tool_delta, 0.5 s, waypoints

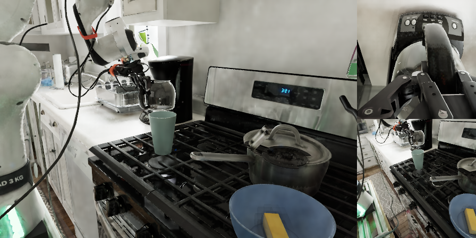R -152 223 1189, 31 90 31, -70 -1 71, 30. Camera 379, 0 28 96, 100 0 0

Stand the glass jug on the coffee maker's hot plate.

R479502519501501499470
